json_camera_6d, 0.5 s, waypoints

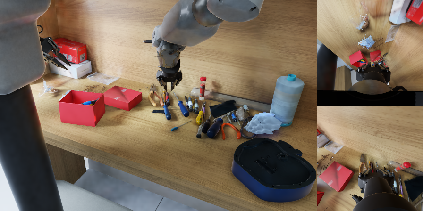R 40 -61 1074, 1 44 90, 100 1 -2, 17. L -336 -145 1003, 76 61 23, 44 -74 50, 20. Camera 541, 0 -86 -51
{"right": {"position": [0.040, -0.061, 1.074], "rotation": [0.013, -0.897, 0.441, 1.000, 0.006, -0.017], "gripper": 0.017}, "left": {"position": [-0.336, -0.145, 1.003], "rotation": [-0.480, 0.277, 0.832, 0.445, -0.741, 0.503], "gripper": 0.020}}

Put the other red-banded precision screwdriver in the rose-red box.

{"right": {"position": [0.037, -0.049, 1.103], "rotation": [0.011, -0.898, 0.441, 1.000, 0.007, -0.012], "gripper": 0.017}, "left": {"position": [-0.336, -0.145, 1.003], "rotation": [-0.480, 0.277, 0.832, 0.445, -0.741, 0.503], "gripper": 0.020}}
